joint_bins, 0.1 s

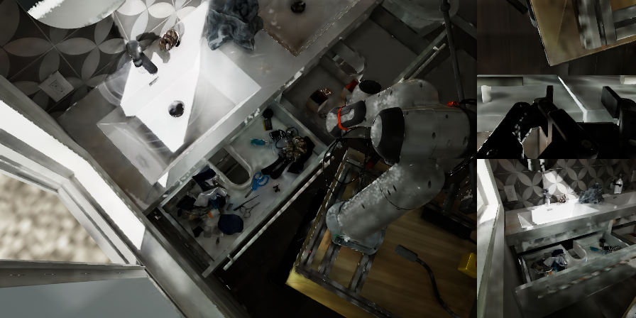R joints -25 3 -40 -163 -1 156 -46, 125 -285 -90, -11 14 -98, 29 95 10, 59. Camera 266 345 1240, 14 -26 -95, -88 -48 0

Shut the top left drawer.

129 131 132 131 134 130 128 180
